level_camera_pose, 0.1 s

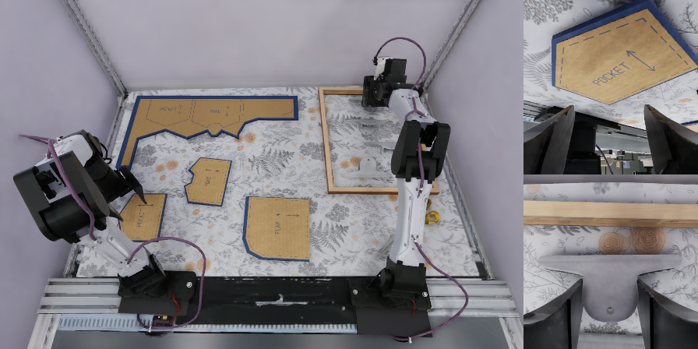R 375 822 761, 0 70 72, 100 0 1, 50. L -395 796 341, 13 98 -14, 75 0 67, 70. Camera 855, -2 87 49, 100 2 0
R594706440500570572600500501050 L401699335513598486575500567070

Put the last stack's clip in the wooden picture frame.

R595706440502569573600500498010
